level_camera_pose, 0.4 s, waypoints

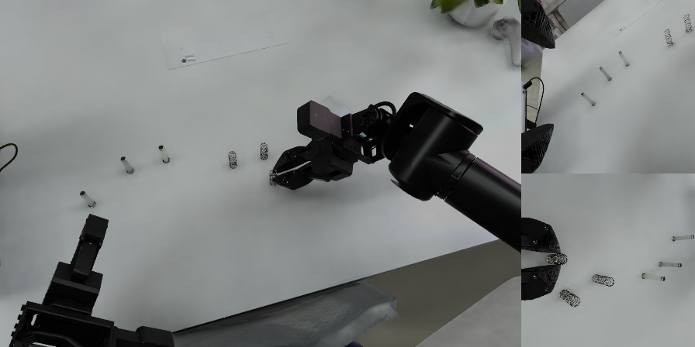R 33 840 381, -65 76 5, 4 -2 100, 14. L -258 679 194, -19 69 70, -44 58 -69, 92. Camera 888, 0 91 42, 100 0 0
R508710345435576505504498600014 L435670298481569570456558431092

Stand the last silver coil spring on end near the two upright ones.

R508713345433574505507499600000 L436670298480569570456558431092
